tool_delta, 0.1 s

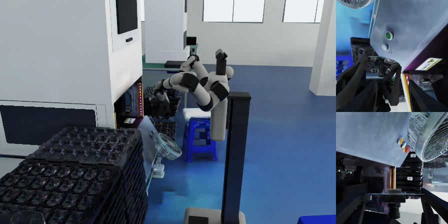R -68 707 1826, -40 50 -76, 89 2 -45, 69. L -71 652 1785, -22 87 44, -97 -14 -20, 39. Camera 782, 0 34 94, 100 0 0

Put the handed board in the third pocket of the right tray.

R525490479508501504483 L506504491500500499517
